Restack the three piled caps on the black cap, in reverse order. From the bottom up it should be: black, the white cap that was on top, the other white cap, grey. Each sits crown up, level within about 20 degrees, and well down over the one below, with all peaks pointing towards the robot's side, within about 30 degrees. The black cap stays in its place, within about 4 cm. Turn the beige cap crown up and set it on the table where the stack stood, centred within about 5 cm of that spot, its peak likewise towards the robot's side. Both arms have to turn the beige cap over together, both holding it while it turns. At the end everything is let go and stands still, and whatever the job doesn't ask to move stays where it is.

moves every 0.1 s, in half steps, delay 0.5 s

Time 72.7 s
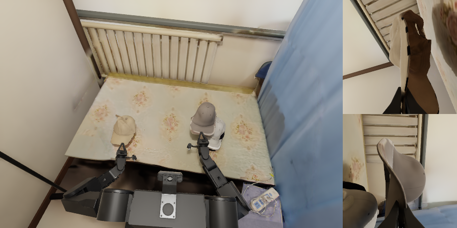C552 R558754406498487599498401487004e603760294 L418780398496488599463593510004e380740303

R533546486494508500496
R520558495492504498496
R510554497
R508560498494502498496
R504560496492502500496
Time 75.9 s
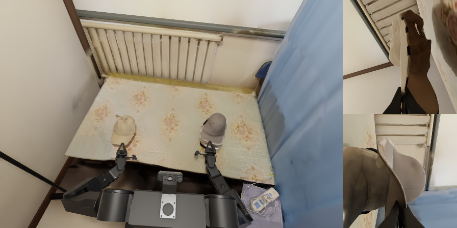C552 R574774399509491599498400491004e603762284 L418780398496488599463593510004e380740303

R500520502
R500518502
R500514502498500500540
R500510500496500500540
R500506500498500500540
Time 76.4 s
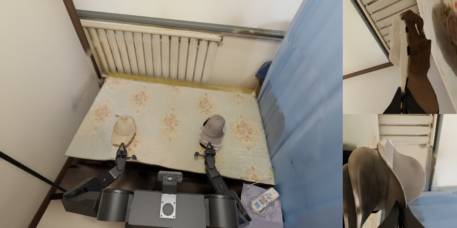C552 R575777399509491599499400491004e602763284 L418780398496488599463593510004e380740303

R500500498500500500523
R500500498500500500510
hold
hold
hold
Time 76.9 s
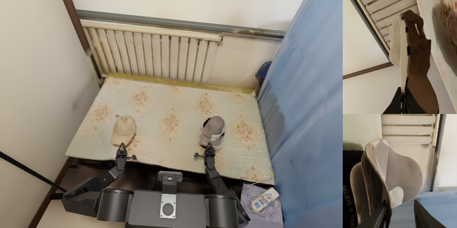C552 R575780399509492599498400492046e601763284 L418780398496488599463593510004e380740303

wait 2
R499502482 L518498501
R498504466498502500500 L536498502
R495502448 L566494502500500500496
R497496444 L586488503
R501490458 L578482505502504496496
R502478462 L575480508
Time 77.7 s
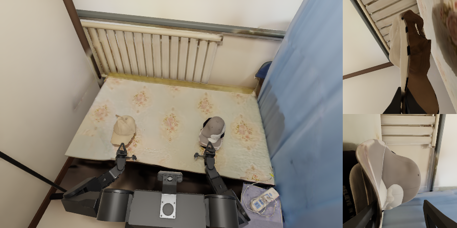C552 R574780399509492599499400492055e601763283 L418780398495488599463592510004e380741303

R502464460 L573480508
R503456456 L583482507502504498496
R504460466 L588482505
R502464474 L586480505502502498496
R503466478 L581482507
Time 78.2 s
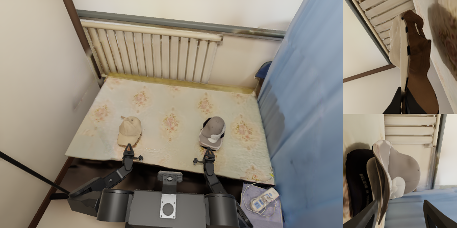C552 R572781388510494599499400494055e603763275 L432781398494490599461592507004e386746305

R505478486 L587478507502504498496
R506486494 L585480507
R508492500 L580480505
R508492500 L578482505502502498496
R508492500 L572484504
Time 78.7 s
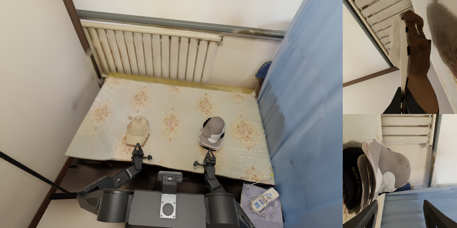C552 R571774380510494599499400494055e606760269 L450780398494492599461592505004e394752309

R508492500 L564482504
R506494498 L542484505
R504498498 L530496506
L522504507502500502496
L526510504
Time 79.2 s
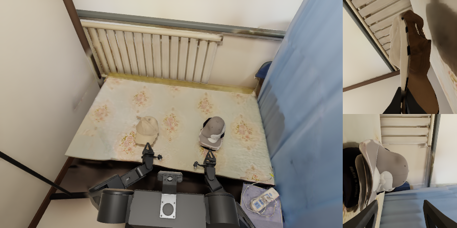C552 R571773380509493599499400493055e607760268 L467779399493494600460592503004e403758314

L522506505e522512501
L512506505
L506512504
L500516502
L500518500
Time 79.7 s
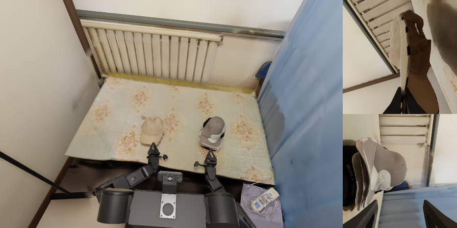C552 R572773380510493599499400493055e607759268 L474779399494493600462592504004e409761316

L504518500
L506514498
L506508498
L504504498
L504502498
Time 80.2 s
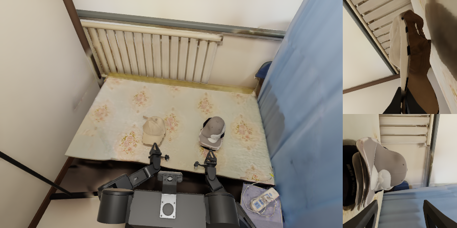C552 R572773380510493599499400493055e607759268 L476781400495492600461592505004e412762316

L502502498
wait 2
L502502498498500500540
L502502498498500500540
L500500498500500500538
L498500500500500500518
L498500500500500500506
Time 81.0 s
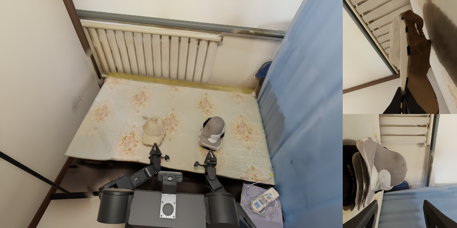C552 R572773380510493599499400493055e607759268 L476783400494492600461592505004e413763316

hold
hold
hold
L498504500496500496500
L498510500491500490500
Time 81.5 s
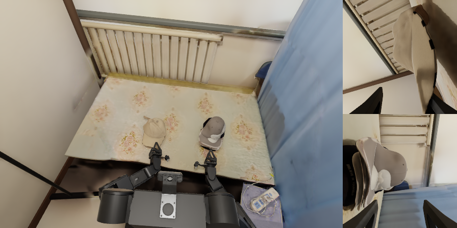C552 R572773380510493599499400493055e607759268 L476783400494492600461592505049e413763316

L498516498487498479500
L498516496484498473500
L502518496482498471500
L504516496480498469500
L504516498482498469500
L502512498484496469500
L502512494484496475500
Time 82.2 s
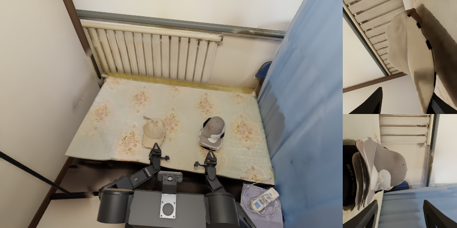C552 R572773380510493599499400493055e607759268 L476787399494500600469595498049e413763314

L505508488489498481500
L506500468495500488500
L505494452498500494500
L506474436
L502454436
